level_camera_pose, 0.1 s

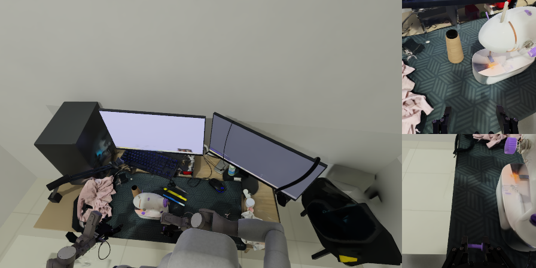R -165 1111 328, -77 64 5, 6 -1 100, 24. L -404 1043 336, 37 59 72, 90 -1 -44, 70. Camera 1168, 2 73 68, 100 -3 0
R459778332423564505506499600024 L399761334537559572590499456070

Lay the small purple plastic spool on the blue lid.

R474778336423564507509500600021
